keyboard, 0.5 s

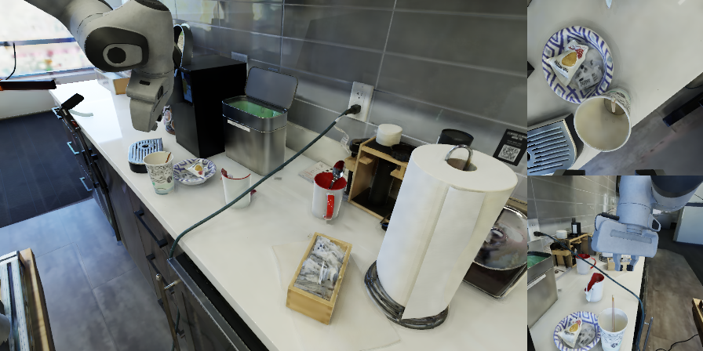R -276 287 717, -20 95 22, -5 22 -97, 26. Camera 542, 1 53 85, 100 -2 0

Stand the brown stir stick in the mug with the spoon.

> d10 f59 w12
